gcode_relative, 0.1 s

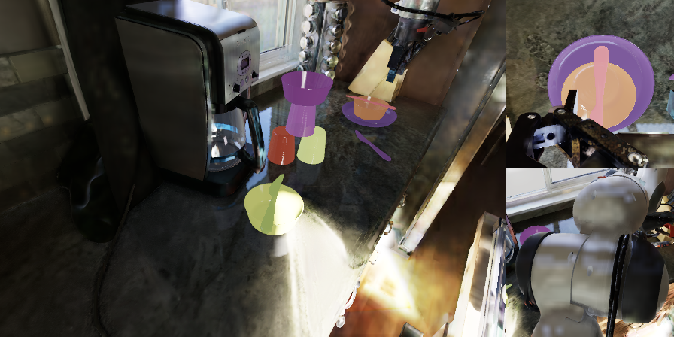R 474 -402 153, 0 0 -100, 0 100 0, 88. Camera 264 531 430, 51 -61 -61, -76 -65 2

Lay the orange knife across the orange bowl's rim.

M2
